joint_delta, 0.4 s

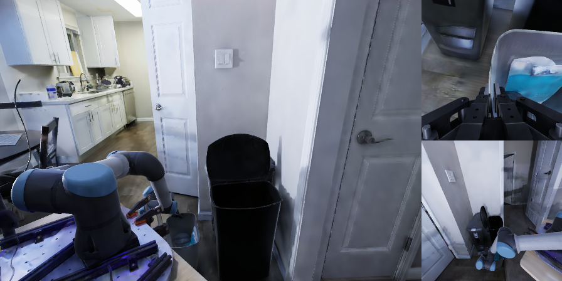R joints -143 15 53 -167 -132 67, 564 393 315, 49 -46 -74, -58 -81 11, 4. Camera -131 -569 1262, 69 65 -33, 68 -73 -2

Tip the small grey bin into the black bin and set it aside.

R499493503498501500496
